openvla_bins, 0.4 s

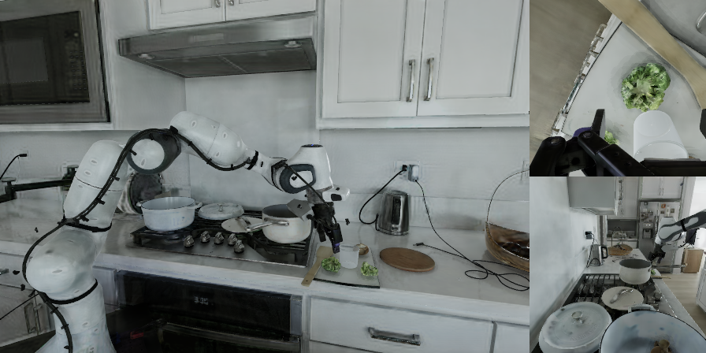R 215 234 914, 20 95 22, -27 -16 95, 85. Camera 476, -1 -99 -16

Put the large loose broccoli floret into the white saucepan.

132 154 135 133 182 147 228
